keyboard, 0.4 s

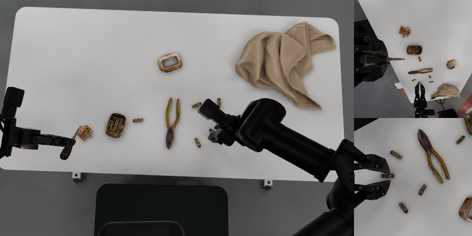R 135 1273 209, -22 96 15, 59 0 81, 20. L -311 1105 149, 65 76 3, 75 -63 -21, 18. Camera 1291, 0 98 20, 100 0 0

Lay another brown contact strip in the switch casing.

R> f1 x20 L> i1 j3 x18
